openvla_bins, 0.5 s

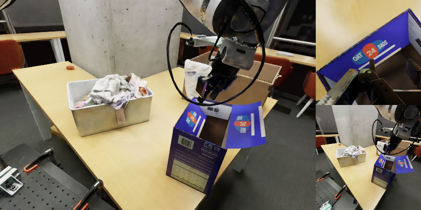R 164 -23 559, -20 67 71, 87 -22 45, 52. Camera 549, 6 -85 -52

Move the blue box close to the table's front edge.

111 154 86 105 96 75 151
